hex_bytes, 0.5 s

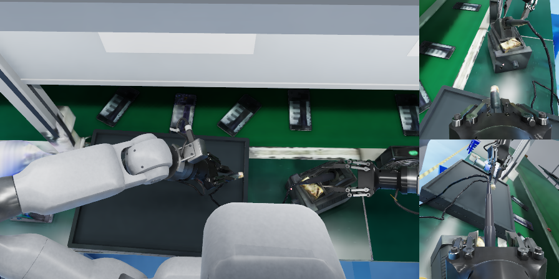R 294 931 330, -89 41 19, -3 -47 88, 49. L 46 934 335, 63 77 14, 22 0 -97, 16. Camera 1110, -1 90 43, 100 2 0

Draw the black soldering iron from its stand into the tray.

80980A8778008008006D8800800800800800800FFF
